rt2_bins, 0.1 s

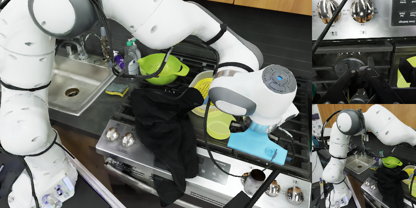R 442 -456 192, 29 8 -95, -25 97 0, 46. Camera -135 -565 816, 56 49 -67, 65 -76 0

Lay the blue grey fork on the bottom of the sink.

0 134 135 131 128 128 129 123
